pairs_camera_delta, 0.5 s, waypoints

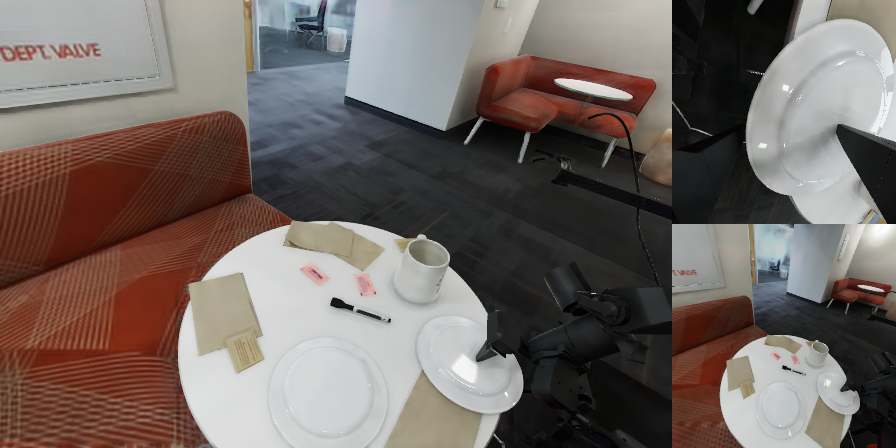R 291 259 573, -48 61 64, -80 -60 -3, 86. Camera 522, 11 -79 -60

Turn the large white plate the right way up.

position x=-3 y=-3 z=+0 rotation rx=+0.0 ry=+0.0 rz=+0.1
